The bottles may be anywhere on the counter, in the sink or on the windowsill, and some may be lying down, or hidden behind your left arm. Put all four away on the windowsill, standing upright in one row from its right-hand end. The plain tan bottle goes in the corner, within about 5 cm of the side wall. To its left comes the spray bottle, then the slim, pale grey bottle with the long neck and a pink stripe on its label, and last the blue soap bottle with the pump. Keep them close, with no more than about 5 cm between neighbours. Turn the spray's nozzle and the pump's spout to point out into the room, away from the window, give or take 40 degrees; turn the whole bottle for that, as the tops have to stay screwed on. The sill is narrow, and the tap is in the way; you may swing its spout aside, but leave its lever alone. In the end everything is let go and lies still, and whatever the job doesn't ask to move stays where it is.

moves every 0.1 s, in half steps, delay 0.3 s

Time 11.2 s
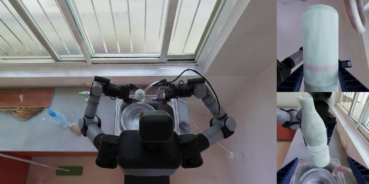C563 R517739366404527509507492599099e622744314 L503742365593537495511484598064e415763325

L503478503
L501490502
L500496500
L500496500
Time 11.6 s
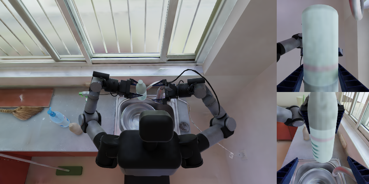C563 R517739366404527509507492599099e622744314 L504733367594533495507493599064e416758329

L500496500
L500496500
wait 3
R488504502
R475508502
R455516503499500503500
R437520503
R430522501
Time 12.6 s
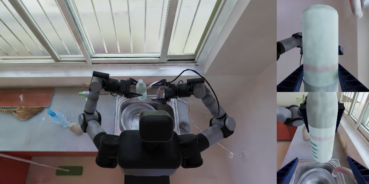C563 R516739367404527509507492599099e621745315 L504733367594533495507493599064e416758329

R429518502
R445514500500498500486
R463508496500498500486
R482502498500500500460
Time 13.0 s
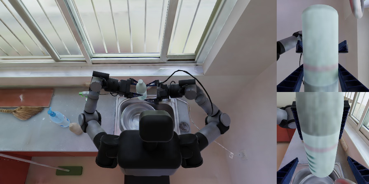C563 R504743369404526510508492599099e616747321 L504733367594533495507493599064e416758329

R493500498500500500460
R497500499500500500460
R500500500500500500460
R500500500500500500460
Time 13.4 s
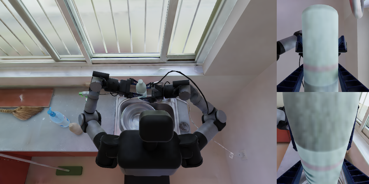C563 R497745369404526509508492599068e613748325 L504733367594533495507493599064e416758329

R500500500500500500460
L500500500500500500519
L500500500500500500519
L500500500500500500516
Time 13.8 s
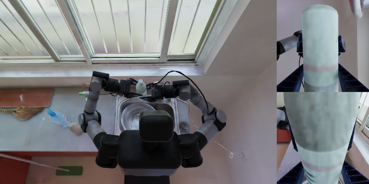C563 R497745369404526509508492599064e613748325 L504733367594533495507493599064e416758329

hold
hold
hold
hold
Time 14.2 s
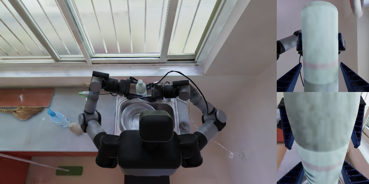C563 R497745368404527509508493599064e613748324 L504732367595532495507493599081e416757329

R516504498 L484496502
R533510497 L466490501
R566524507501506496490 L438490505504498501500
R589530513500512494490 L422494506508498504500
R606534537498526484490 L410528508521494512500
R615534555498538475490 L403560507534492518500
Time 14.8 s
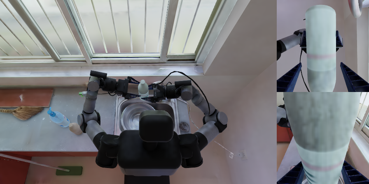C563 R502747368404527510508492599064e616748321 L499731367594533495508492599082e414757328

R612530566500544475490 L403584502538492525507e438508420
R606530571500546477490 L409592500541492526507e439508411
R601530577500548481490 L413596494540494528507
R598532580500548483490 L414596492538494531500
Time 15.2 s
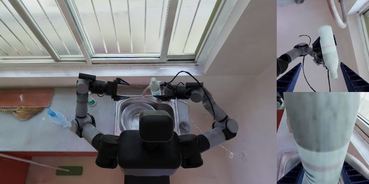C563 R525753378413539530529491595064e625743309 L480739368591542506506474596083e406757320

R587538586501544491490 L415592487539496533505
R577538594504542499490 L414590484540498535500e477518400
R565540600506542504490 L412586478538500535505e480512395
R552542598506540506490 L410584474534500537500
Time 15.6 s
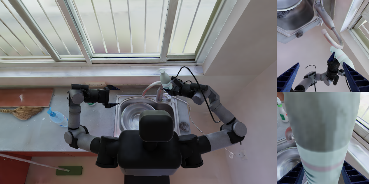C563 R546760395435549557559486580064e629735303 L462758368579556525511447584092e397761302

R543544597508538510490 L410574468532502537505
R539542599508536512490 L410568462530502538500
R534544596508538512490 L408562456528504539500e516510401
R533544594510540511490 L409558452525506540500e518500400
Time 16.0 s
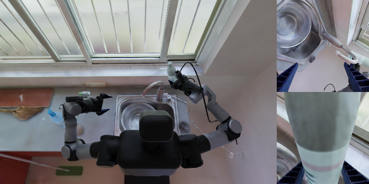C563 R560769416455544577581485556064e626742307 L443776364563566542529430565097e396766282

R527544588511538513490 L405552447521508541500
R528544586511540513490 L407544441520510540500
R529540581511542513490 L406540438516510541500
R526540574510540511490 L407536435515510542500
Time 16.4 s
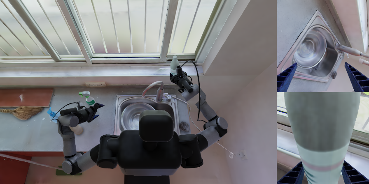C563 R568779439478534592596490526064e611761317 L422790353542572555557432545100e401769261

R521530558510534509490 L409532434512510540500e535490430
R517524547507528508490 L409530434512510540500e539490435
R513514531504518505490 L407526433510510541500
R507508519501510504490 L408522433510510541500
